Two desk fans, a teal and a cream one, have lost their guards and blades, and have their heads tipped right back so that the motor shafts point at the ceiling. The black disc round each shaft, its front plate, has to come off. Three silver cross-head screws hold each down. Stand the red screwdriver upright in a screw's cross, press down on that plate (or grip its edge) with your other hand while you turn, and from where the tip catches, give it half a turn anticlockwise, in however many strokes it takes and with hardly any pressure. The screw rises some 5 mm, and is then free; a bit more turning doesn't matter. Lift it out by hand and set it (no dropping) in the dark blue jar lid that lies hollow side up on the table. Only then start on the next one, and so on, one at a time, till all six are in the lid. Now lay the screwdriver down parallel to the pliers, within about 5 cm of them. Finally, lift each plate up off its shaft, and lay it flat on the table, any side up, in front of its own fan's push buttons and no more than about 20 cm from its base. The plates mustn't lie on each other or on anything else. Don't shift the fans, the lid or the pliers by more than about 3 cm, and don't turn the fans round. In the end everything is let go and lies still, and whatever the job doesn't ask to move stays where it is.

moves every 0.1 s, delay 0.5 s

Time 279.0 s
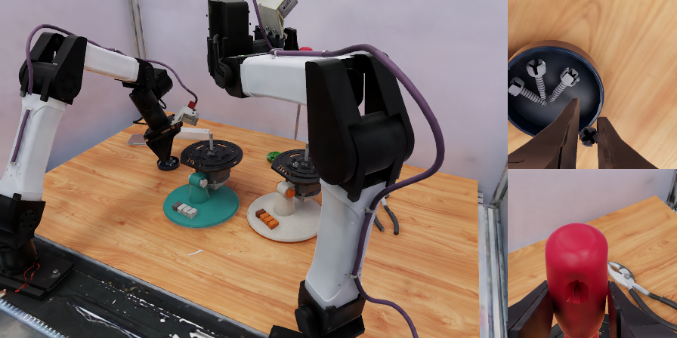C532 R520562439585503552552501415028 L433639490547588500503498400010

R502508499 L508492513509503498500
R502509498 L506498510508502498500
R502509498 L505503508507501498500
R502509498 L505506507506501499500
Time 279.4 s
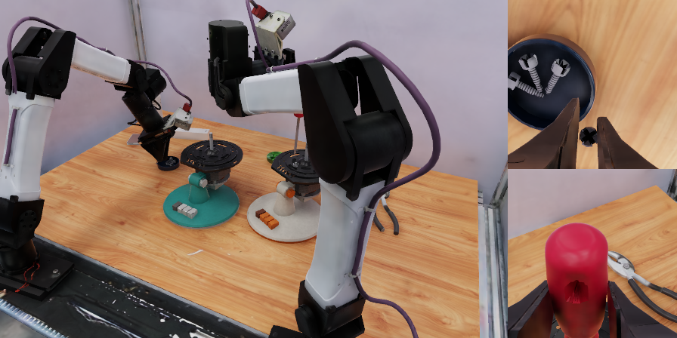C532 R520569439585503552552500415028 L433637490550586506491512401010

R501505499 L506504508506501499500
L506504508505501499500
L504505507505500499500
L503504506504500499510
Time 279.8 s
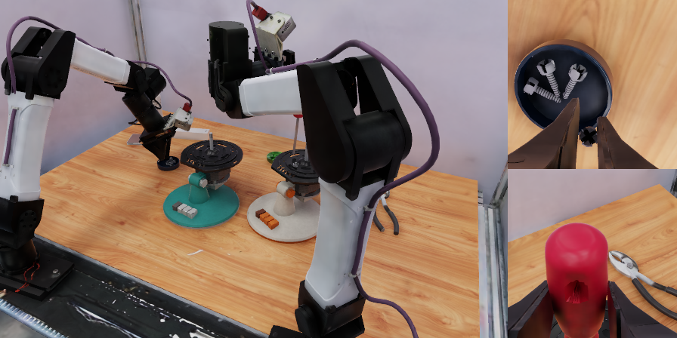C532 R520570439585503552552501415028 L433638491551586508490516402010

L503504504503500500510
L503501503502501500508
L504497505503501500500
L504487505503501500500
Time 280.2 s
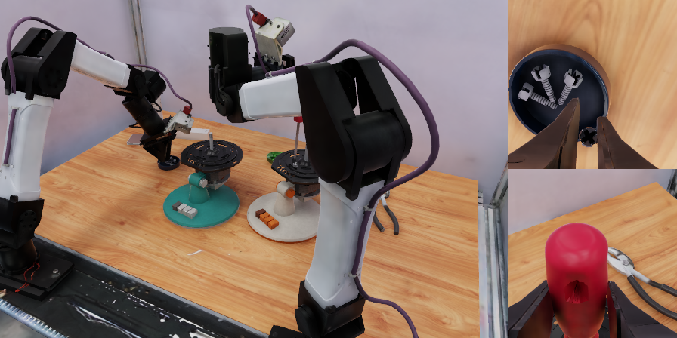C532 R520571439585503552552499415028 L434639492552585510490518402010

L505479505503501500500
L504464505503500500500
L505450507504500499500
L504450506504500499500
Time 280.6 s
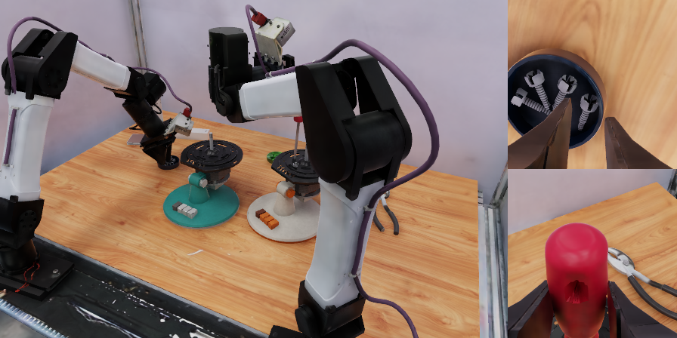C532 R520571439585503552552499415028 L434640492552585510490518402019

L514448498502502495493
L523448489499505491493
L532446483497506486495
L541444479496508483495
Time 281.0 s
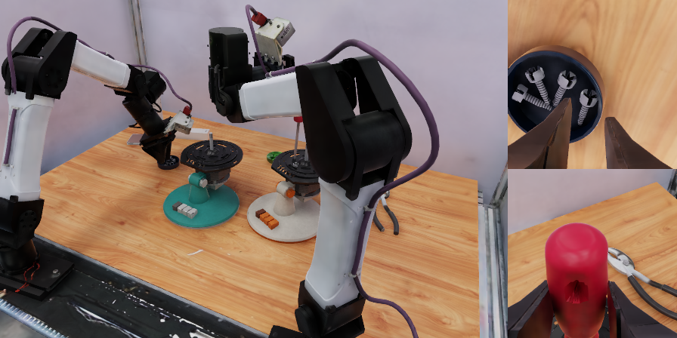C532 R520571439585503552552499415028 L434637492551585509490517402019

L544444475495509481495
L544444475495508480500
L546445473494508479493
L546447473493508479494
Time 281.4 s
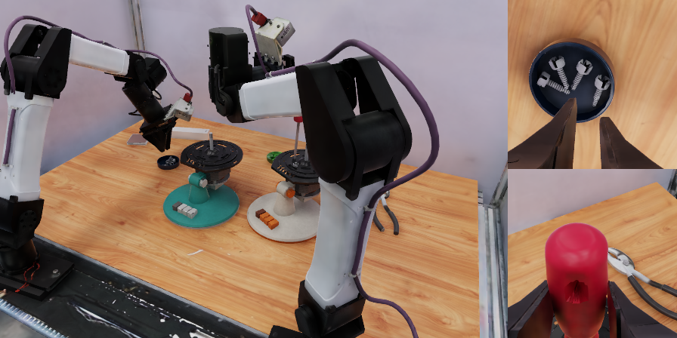C532 R520571439585503552552499415028 L436628492553584507488515402013

L546448474493507479500
L548451473492508479500
L549457472491508479500
L547461473491508480500
